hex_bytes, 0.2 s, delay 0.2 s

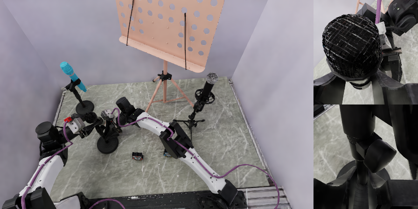R -283 848 388, -79 14 -60, -60 4 80, 16. L -297 699 408, 73 5 68, 62 36 -70, 37. Camera 924, -2 82 57, 100 2 0

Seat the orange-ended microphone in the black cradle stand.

800800800800800800FFF7F98037F68517F87EBFFF
